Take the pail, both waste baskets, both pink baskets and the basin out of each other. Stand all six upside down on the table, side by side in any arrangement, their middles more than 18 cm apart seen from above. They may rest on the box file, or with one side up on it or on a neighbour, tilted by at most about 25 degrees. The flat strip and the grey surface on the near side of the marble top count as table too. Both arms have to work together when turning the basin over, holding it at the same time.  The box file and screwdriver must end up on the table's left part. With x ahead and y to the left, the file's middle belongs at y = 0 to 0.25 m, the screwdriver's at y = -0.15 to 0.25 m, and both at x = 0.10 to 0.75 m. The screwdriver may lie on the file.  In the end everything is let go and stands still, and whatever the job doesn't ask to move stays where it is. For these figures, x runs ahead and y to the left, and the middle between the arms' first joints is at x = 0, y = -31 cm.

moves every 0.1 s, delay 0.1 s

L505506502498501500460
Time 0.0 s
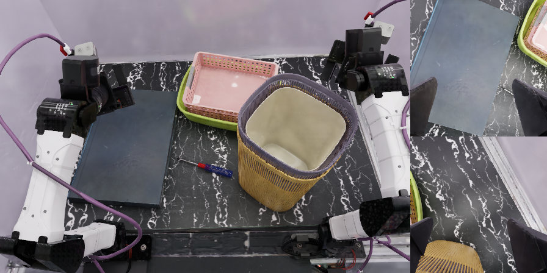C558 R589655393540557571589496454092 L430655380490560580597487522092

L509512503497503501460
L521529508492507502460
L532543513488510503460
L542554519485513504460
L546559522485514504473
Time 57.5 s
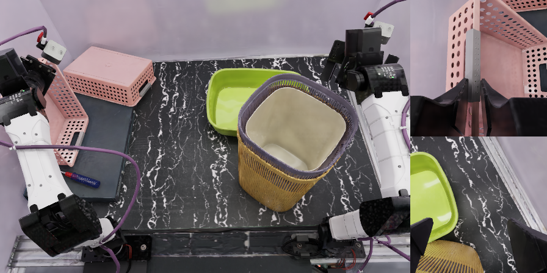C558 R589655393540558571589496454092 L378650390470547583575565490016

L501498508504504506490
L501498507503504506490
L502497506503504505490
L502497505503504505490
L502497505503504505490
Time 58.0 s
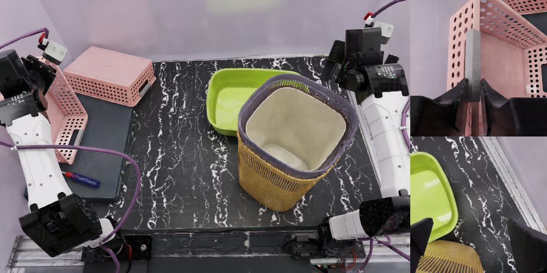C558 R589655393540558571589496454092 L378650392470545584574567490016

L502497505503504505490
L502497505502503504490
L501497504502503503490
L500497503
L499497502
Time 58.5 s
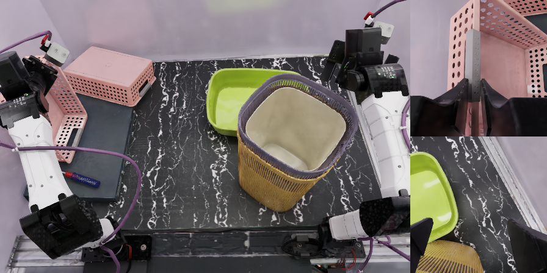C558 R589655393540558571589496454092 L378651392471543585571570489016

L501497501
L501497501
L500497500
L500497500
L500497500
L500497500
L500497500
L500498500
L500498500
L500498500
L500497500
L500498500
L499498500
L499498500
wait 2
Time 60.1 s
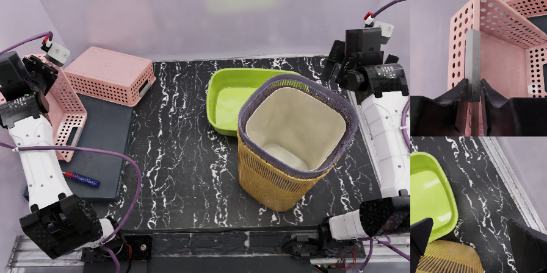C558 R589655393540558571589496454092 L378650393471542586570570489016

hold
L500500498
L501501497501499500490
L505505494502499501490
L509508491503499502490
L518513489504499505490
L528513491504499508490
L538513494503499511490
L543513497501498513490
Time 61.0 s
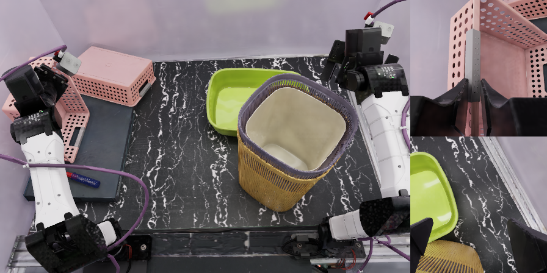C558 R589655393540558571589496454092 L385652389470535589566575493016

L542515498500496514490
L539517497499494515490
L536521496499492515490
L535525495498492515490
L534531496498492515490
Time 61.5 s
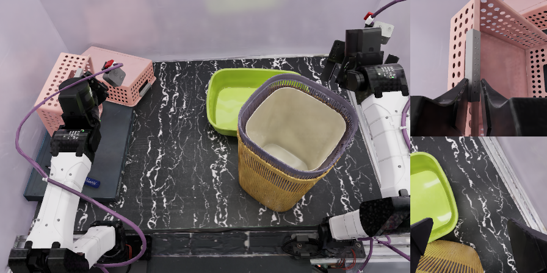C558 R589655393540558571589496454092 L407653389468524592550586495015

L534536497498492514490
L528547498497492512490
L521558500497492511490
L511569500495492509490
L504580500493493509490
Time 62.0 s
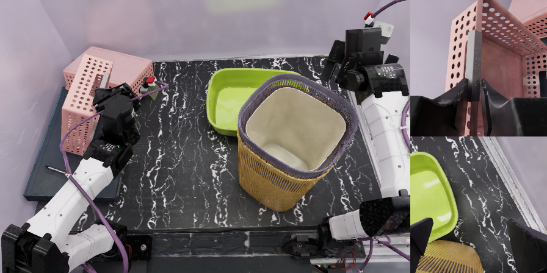C558 R589655393540558571589496454092 L423658389465510593534594503016

L497590497490492507490
L492600495487491507490
L489606492484490505490
L485614489481489504490
L481619486479487503490
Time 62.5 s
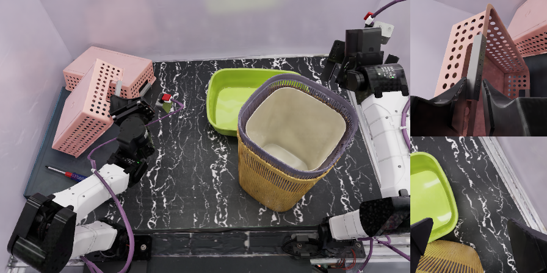C558 R589655393540558571589496454092 L429673391468500595528595510018

L485596487487490499484
L491559491498492495487
L494545494501494495487
L495538494500495496488
L494536492498496497490
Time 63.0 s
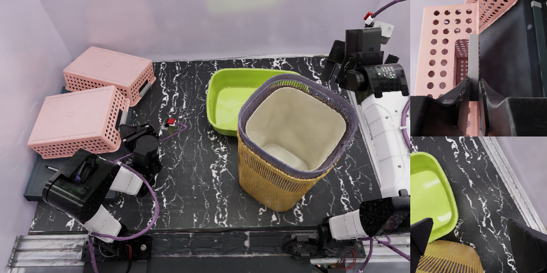C558 R589655393540558571589496454092 L427704390461512591526597498013

L494530491497496497490
L494526491496496497490
L494522492496496498490
L493520492496496498490
L493520491496496498490
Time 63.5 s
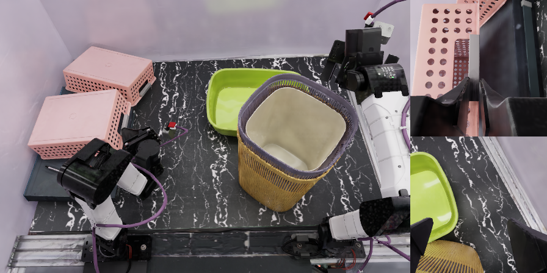C558 R589655393540558571589496454092 L427708390461512591527596499013

L493519491496497498490
L494519491496497498490
L494519491495497498490
L495517493495497498490
L495513494496497498490
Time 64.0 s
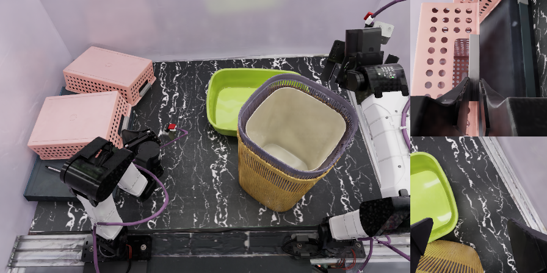C558 R589655393540558571589496454092 L427710389460512591527596499014

L496511496497498499490
L497508497497498500490
L498506498
L499502499
hold
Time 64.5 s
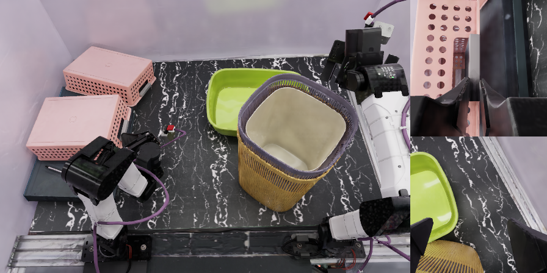C558 R589655393540558571589496454092 L426713388459515590530595498014

hold
hold
hold
L501498501
L501498501
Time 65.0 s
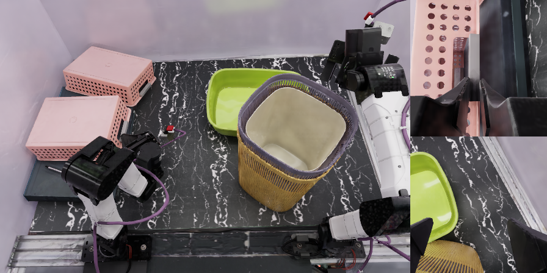C558 R589655393540558571589496454092 L425713388458516589530595497014

L501498501
L501498501
L501498502
L501498501
L501497502
L501497502
L501497502
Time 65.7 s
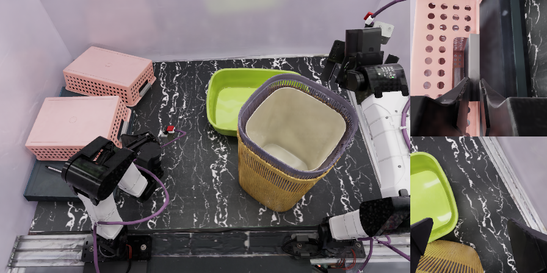C558 R589655393540558571589496454092 L425714388458516589529596496014

R500500500500500500463 L501497502501501500521
R500500500500500500463 L501497502501501500521
R500500500500500500474 L501497502501501499519
L501497502
L501498501
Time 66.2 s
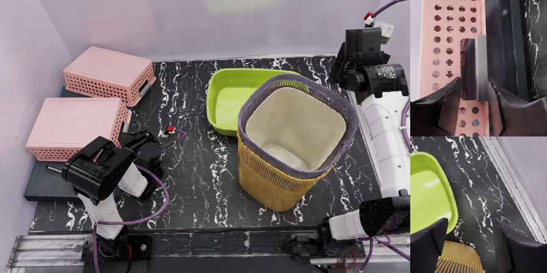C558 R589655393540558571589496454056 L425714388458517589528596495034

L501498501
L501497501
L501499501502500496500
L500502501501500494500
L500510501500500487500
L500516500498500481500
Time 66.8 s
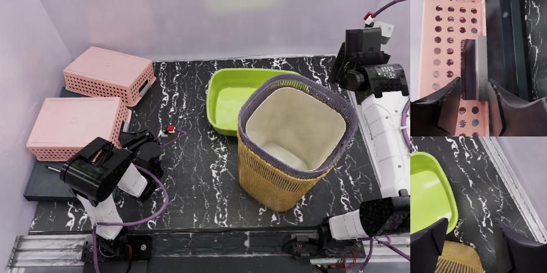C558 R589655393540558571589496454056 L426713388459517590530595496034

L505520498498499477500
L510522496497499476500
L522516494496500482500
L531508493495502487500
R498498500500498500500 L531487496495505490500
